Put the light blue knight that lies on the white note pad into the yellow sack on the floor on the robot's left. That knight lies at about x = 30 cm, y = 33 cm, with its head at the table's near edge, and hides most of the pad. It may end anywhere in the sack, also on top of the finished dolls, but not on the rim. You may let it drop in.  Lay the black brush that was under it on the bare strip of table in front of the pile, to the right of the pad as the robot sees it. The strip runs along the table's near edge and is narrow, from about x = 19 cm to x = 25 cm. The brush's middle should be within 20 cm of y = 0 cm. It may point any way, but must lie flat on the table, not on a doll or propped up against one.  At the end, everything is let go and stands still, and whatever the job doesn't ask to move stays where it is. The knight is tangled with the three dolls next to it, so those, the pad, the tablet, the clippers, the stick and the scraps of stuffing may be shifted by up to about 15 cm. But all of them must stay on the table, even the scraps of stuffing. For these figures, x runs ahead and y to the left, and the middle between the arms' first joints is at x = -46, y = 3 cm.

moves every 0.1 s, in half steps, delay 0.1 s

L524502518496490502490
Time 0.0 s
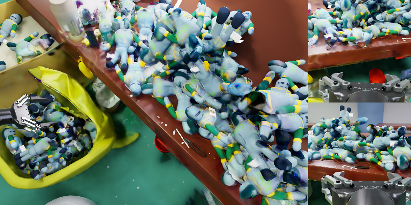C565 R507659235554529579582501443101e413633103 L412662321569561539550500413101e285610246

L549504535491480505490
L555500533491480505492e548528589
L554504532491480505500e545496608
L554506538491478508500
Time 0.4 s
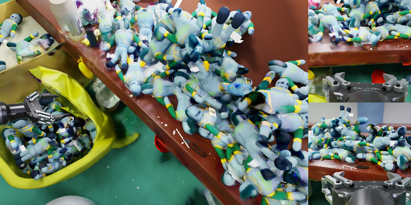C565 R507659235554529579582501443101e413633103 L421663328561566544561496421091e293616258

L551506535492480506500
L553508534492482506500e572516579
L554510538491478508500e585520576
L550506540492480506500
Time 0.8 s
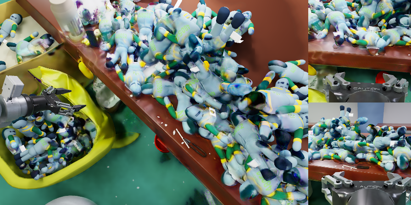C565 R507659235554529579582501443101e413633103 L432663336550571549574495432091e308620276

L555508533491480505500
L556510536489476507500e606530545
L553506536491478505500e597516542
L552508538489478507500
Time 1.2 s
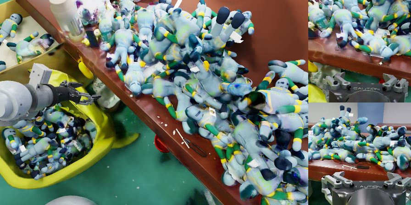C565 R507659235554529579582501443101e413633103 L443664343539577551584494446091e329626286

L555508541489478507500
L553508536491480505500e593490536
L550510537489478507500e589474540
L552508544491476508500
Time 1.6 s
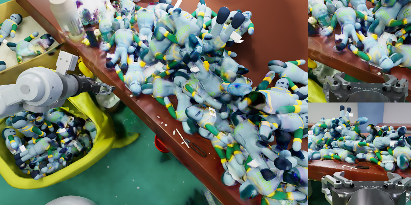C565 R507659235554529579582501443101e413633103 L454665351528582551591494460091e349627293

L553510536491478505500
L549512535489478507500e592466525
L549508538491476508500e593450529
L542506540492478509500
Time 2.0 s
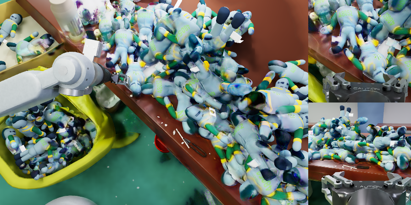C565 R507659235554529579582501443101e413633103 L466665358517586549597495476091e369622297

L522512521492488506500
L517510517495490503500e535464514
L520506520495488503500e537454518
L525500521496490505500
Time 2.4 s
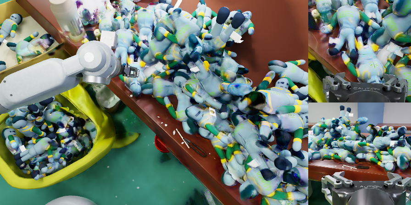C565 R507659235554529579582501443101e413633103 L472666363509589546599497486091e381615300

L518504515497492503500
L514506512497492503500
L511502512497494503500e521462512
L511500509497494500500e516458516
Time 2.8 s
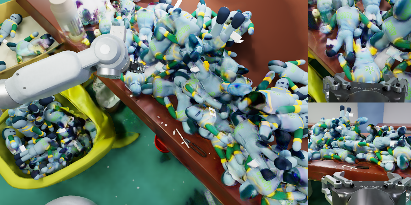C565 R507659235554529579582501443101e413633103 L476667366505590544600499491091e389609301

L506500515500494503500
L505504512499494502500
L512502505
L505500504e508480506
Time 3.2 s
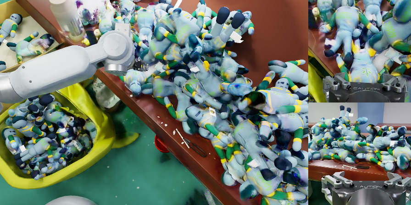C565 R507659235554529579582501443101e413633103 L478667368502590543600500495091e393603302

L503500503e503482505
L498496506
hold
hold
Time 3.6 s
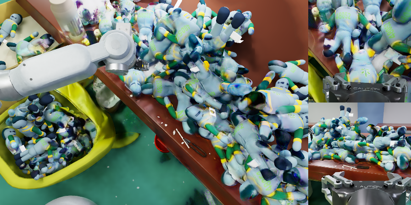C565 R507659235554529579582501443101e413633103 L479667368502590543600499496091e393601303

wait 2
L500526516
L498552530
L492544522
L493546518499498504500
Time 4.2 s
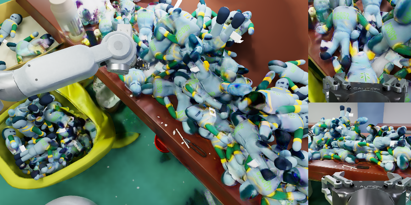C565 R507659235554529579582501443101e413633103 L479672372503590543600499496091e395601302

L500554521e529492490
L497542513e518490494
L490534515
L502534510
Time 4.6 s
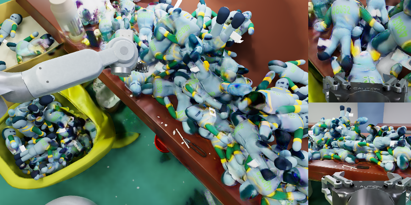C565 R507659235554529579582501443101e413633103 L478681375501590543600500496091e399601300

L499534504
L496532502
L499528502
L500526500
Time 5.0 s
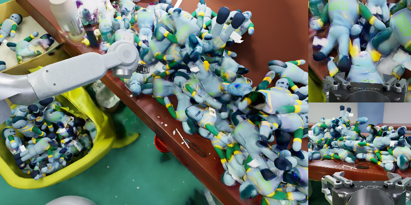C565 R507659235554529579582501443101e413633103 L478686377502590543600500496091e402601298

L498522499
L497520497
L497522497
L495524496
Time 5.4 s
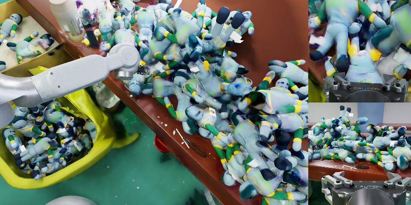C565 R507659235554529579582501443101e413633103 L479689378502590543600500496091e404601297

L495524496
L494520495499500502460
L494516495499500502460
L499514492497500500460
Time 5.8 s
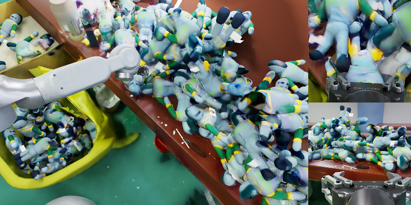C565 R507659235554529579582501443101e413633103 L478691378501590544600501496078e405602296

L498514493497500500460
L498514493498500499460
L500514494498500499460
L499514492497500500460
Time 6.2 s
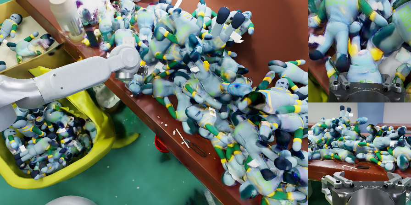C565 R507659235554529579582501443101e413633103 L478691378501590544600501496074e405601296

L498514493
L498514493
L498514493
L498514493
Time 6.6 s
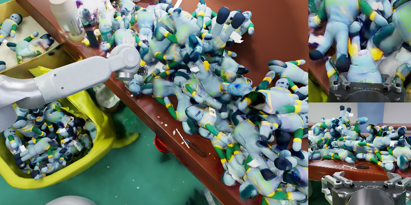C565 R507659235554529579582501443101e413633103 L478691378501590544600501496074e406601296

L498514493
L498514493
L498514493
L498514493
L498514493
L498514493
L499514492
L499514492
L498514493
L500506494496500499490
L500500494491500498490
L498496496488500498490
L498490499490500499490
L500494500
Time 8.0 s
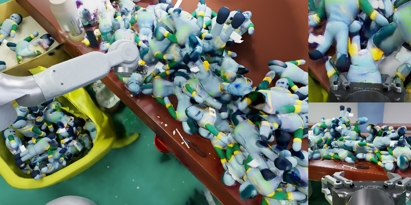C565 R507659235554529579582501443101e413633103 L478690378502592539600500496073e407600296

hold
hold
hold
hold
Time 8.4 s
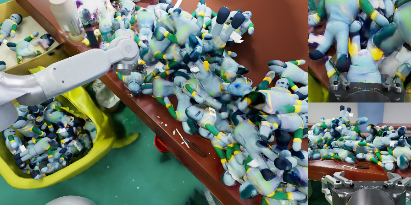C565 R507659235554529579582501443101e413633103 L478689378502593537600500496073e408598296

L497492485493498502490
L493484471486496504490
L494478466483498504490
L495478465481502505490
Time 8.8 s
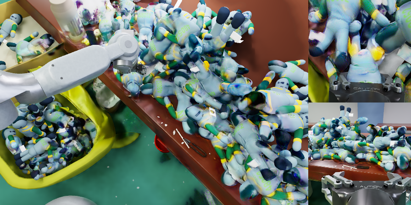C565 R507659235554529579582501443101e413633103 L477688375499594533600501498073e409597296

L498478462477506502490
L503476459477508499490
L507476454483506496490
L513476451487504494490
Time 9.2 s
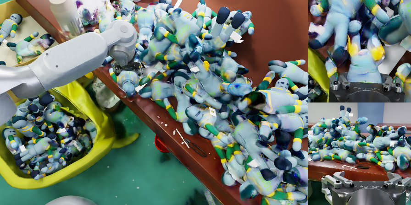C565 R507659235554529579582501443101e413633103 L473682369497598518600504495073e409594297

L519480446491506492490
L523480444494504492490e450506526
L528482448495504491490e459494523
L526482459500506494490
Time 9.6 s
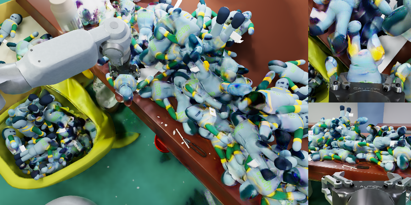C565 R507659235554529579582501443101e413633103 L471679361498599512600502497073e399597302

L525484464500504494490
L520492467498504493490
L517492473498502493490e481490513
L515492476e484484513
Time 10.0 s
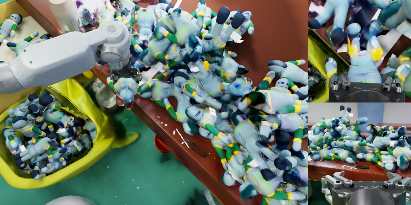C565 R507659235554529579582501443101e413633103 L473677356501599512600499496073e394597304

L511492481
L510492479501500496490
L510494482
L509498486
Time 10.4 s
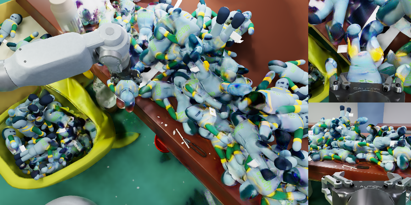C565 R507659235554529579582501443101e413633103 L474676353503599512600498497073e391596306

L506500492
L505500494
L505500494
L505500494
L504500495
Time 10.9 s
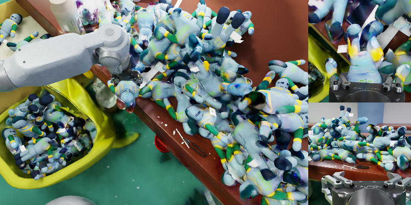C565 R507659235554529579582501443101e413633103 L475676352503599512600497496073e391596306

L503500497
hold
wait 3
L503464484
L503428469503500500490
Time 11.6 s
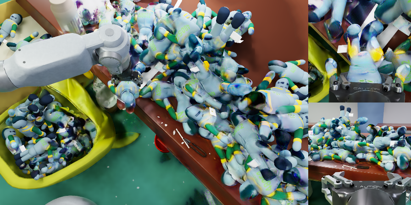C565 R507659235554529579582501443101e413633103 L475676352503599512600497496073e391596306

L491410467506502500490
L476420464506504500490
L446460478507506504490
L428494484506508502490
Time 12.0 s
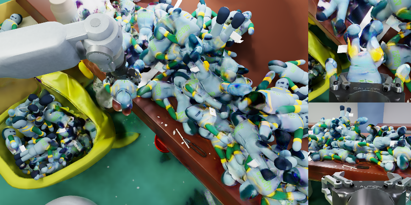C565 R507659235554529579582501443101e413633103 L473659343506599514600495495073e382588311

L419510487506508502490
L425508487504508501490
L429508485504508501490
L427510488504508501490
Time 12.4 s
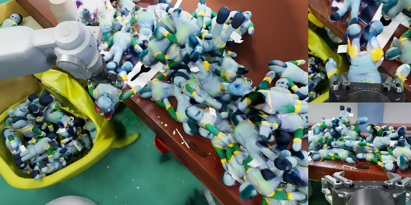C565 R507659235554529579582501443101e413633103 L461659340506598516599496489073e367587314

L428510487504508501490
L425512487504508501490
L425512487504508501490
L425514487506506502490e426480492
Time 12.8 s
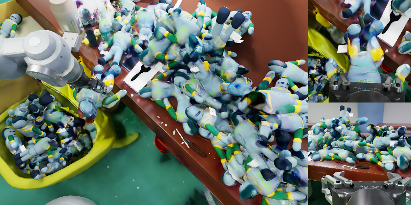C565 R507659235554529579582501443101e413633103 L445661337508598519598495483073e349586313

L428518487506508502490e428476489
L428518489504508501490
L428522489504508501490
L427530488506508502490
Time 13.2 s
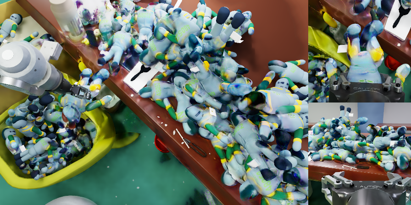C565 R507659235554529579582501443101e413633103 L433664335509597521597495478073e336583311

L429534485504508501490
L432536488503506503490
L432540490503504503490
L437542489504506501490
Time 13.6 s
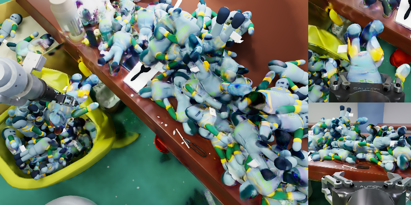C565 R507659235554529579582501443101e413633103 L418671332511597524596496471073e322581306

L435546490503506503490
L439552488503504503490
L441552492503504503490
L444554489502504501490
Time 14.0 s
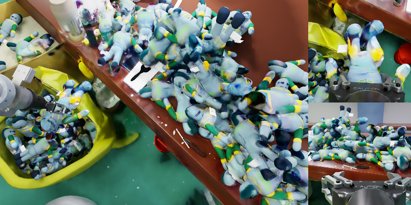C565 R507659235554529579582501443101e413633103 L407680329513596526594496467073e313580301

L445556493503504503490
L445560493503504503490
L450560495
L447562495503502503490
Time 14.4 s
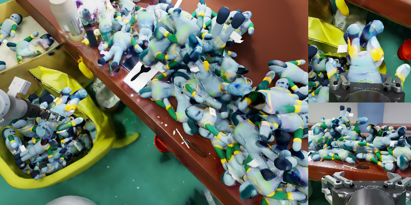C565 R507659235554529579582501443101e413633103 L399692327514595526593496463073e308579298

L447560498505504504490
L446560496503504503490
L449560499503504503490
L444562498505502504490
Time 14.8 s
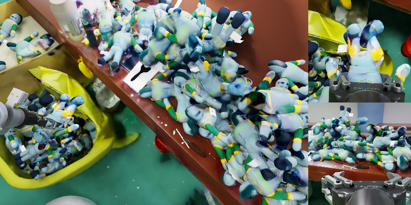C565 R507659235554529579582501443101e413633103 L391704325516595528591497459073e306579296

L447562498503502503490
L448562493503504503490
L449560499503504503490e494518492
L449562496503504503490e495520493
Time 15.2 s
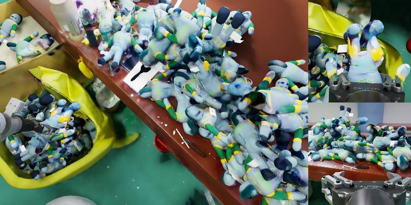C565 R507659235554529579582501443101e413633103 L382716323517594529590498456073e306581296

L451558503504504501490
L455554501504504501490
L462538499
L470530501
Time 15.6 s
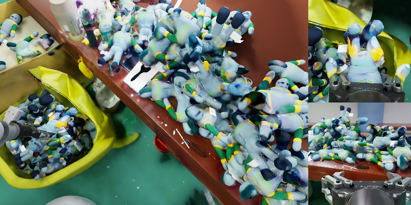C565 R507659235554529579582501443101e413633103 L374727322518594530588498453073e306584295

L475528502503502503490
L469530500
L474524499503502503490
L479520503
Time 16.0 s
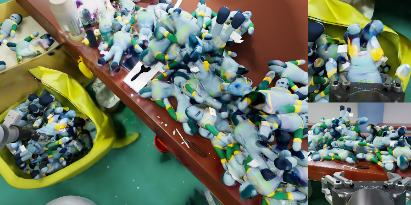C565 R507659235554529579582501443101e413633103 L371732321518593531588499452073e307586295

L480518502
L482514503
L482514503502502501490
L482514503
